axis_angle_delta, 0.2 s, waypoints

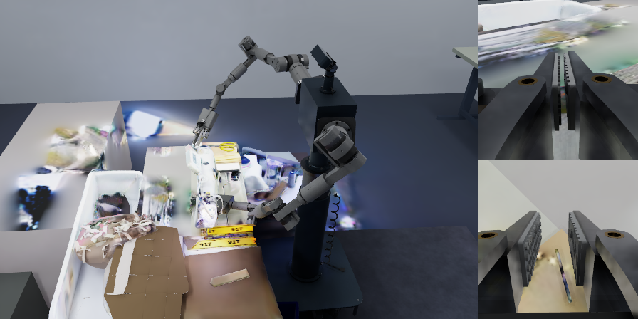R 516 -482 95, 48 51 -71, 73 -68 0, 20. L 540 -44 33, 85 -48 -20, -50 -87 -1, 3. Camera 495 1561 1365, -9 -82 -56, -99 11 0

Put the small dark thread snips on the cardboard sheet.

right position: 0.1 -0.4 0.1; rotation: 0.03 0.71 -0.71 0.2; gripper: 2.1
left position: 1.6 -1.1 0.1; rotation: 0.57 -0.73 -0.38 0.3; gripper: 0.5
